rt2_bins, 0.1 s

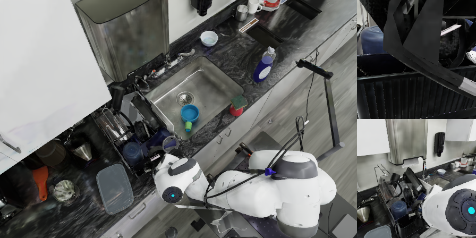R 415 308 186, 64 -26 -72, -35 -94 3, 64. Camera 46 510 1354, 34 -32 -89, -68 -73 0

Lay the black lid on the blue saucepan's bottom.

0 128 128 140 128 127 134 188
